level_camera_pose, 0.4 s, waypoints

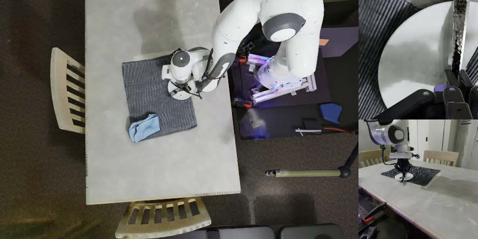R 18 1329 442, 2 100 2, 64 0 -77, 7. Camera 1354, 1 98 20, 100 -1 0
R504832361502600502564500423007

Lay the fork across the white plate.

R504831360501600501565500424000
